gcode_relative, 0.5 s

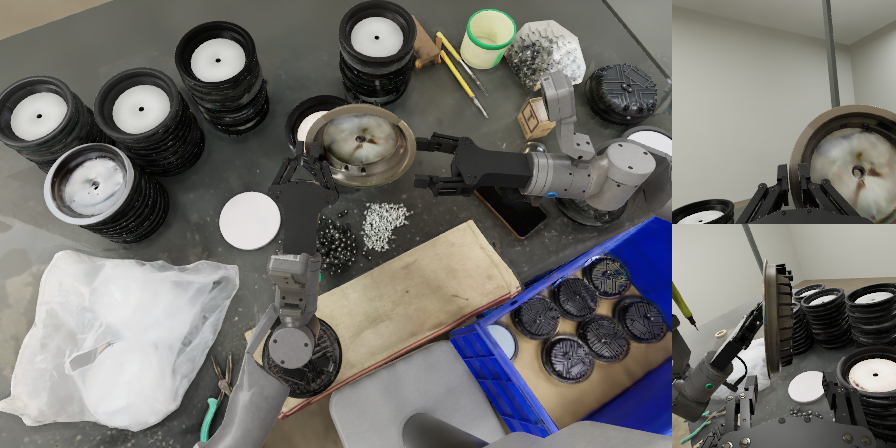R 464 -52 268, 50 87 0, 83 -47 -30, 61. L 527 87 305, 75 -44 49, -50 -87 0, 11. Camera 267 159 790, 30 -12 -95, -41 -91 -1

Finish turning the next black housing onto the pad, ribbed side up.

T1 G91 G1 X18.5 Y19.7 Z22.0 A0.0 B0.0 C0.0 S61.6
T2 G91 G1 X0.0 Y0.0 Z0.0 A0.0 B0.0 C0.0 S0.0
